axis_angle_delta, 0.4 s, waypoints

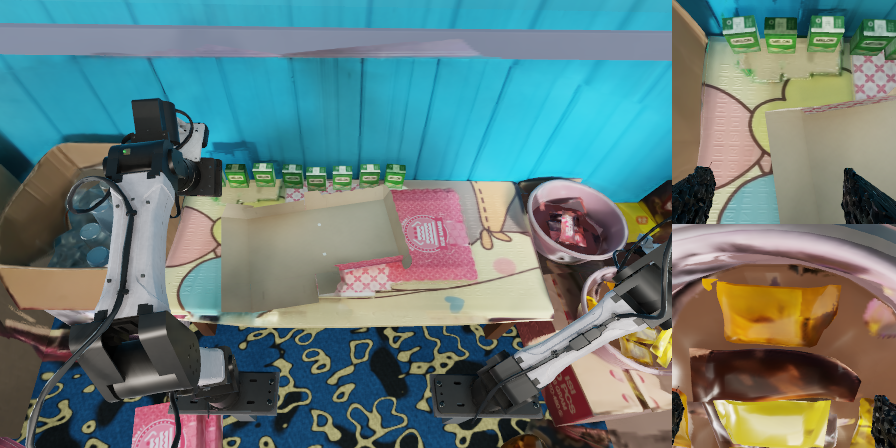R 202 -631 47, 0 0 -100, -8 -100 0, 93. L 338 306 264, 57 0 -82, 0 -100 0, 64. Camera -147 49 854, 55 -1 -83, 1 -100 1

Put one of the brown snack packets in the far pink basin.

right position: 0.2 0.1 -1.9; rotation: 0.87 0.17 0.47 0.9; gripper: 9.4
left position: 0.0 0.0 0.0; rotation: -0.70 -0.49 -0.51 0.1; gripper: 6.4
